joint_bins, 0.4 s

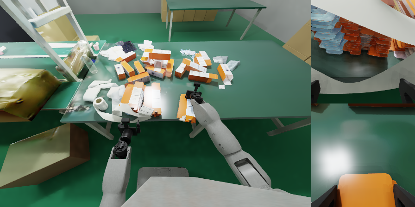R joints -14 -22 23 91 -49 -32 -43, 701 -236 27, 81 -18 -56, -23 -97 -2, 64. L joints -32 3 2 -125 5 27 1, 435 234 34, 91 -3 -41, -2 -100 4, 89. Torso joints -345. Camera 159 62 664, 57 1 -82, 0 -100 -1

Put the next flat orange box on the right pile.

128 128 127 129 128 127 129 255 128 128 128 128 128 128 128 253 128
